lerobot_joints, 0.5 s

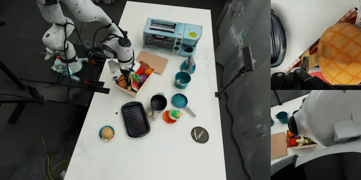R joints -12 3 -7 -139 0 143 -43, 464 -158 137, -1 -2 -100, -42 91 -1, 88. Camera 623 -842 1112, -8 54 -84, 99 15 1
{"j1.pos": -11.8, "j2.pos": 3.4, "j3.pos": -6.7, "j4.pos": -138.9, "j5.pos": 0.0, "j6.pos": 143.4, "j7.pos": -43.0, "grip.pos": 100}

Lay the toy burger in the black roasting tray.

{"j1.pos": -14.1, "j2.pos": -0.5, "j3.pos": -11.4, "j4.pos": -135.6, "j5.pos": 0.0, "j6.pos": 136.3, "j7.pos": -49.8, "grip.pos": 100}
